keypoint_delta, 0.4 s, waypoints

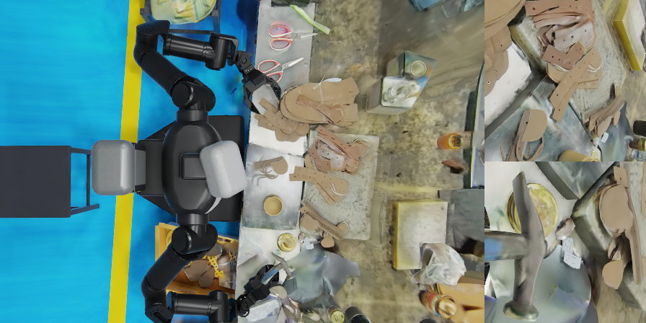R 141 1915 -421, 60 68 42, 61 -4 -79, 29. L 117 1810 255, 49 53 -69, -81 0 -58, 92. Camera 2000, 0 100 2, 100 0 0

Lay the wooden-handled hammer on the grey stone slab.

R618451537564473446517478486 L500500500496500498504500503
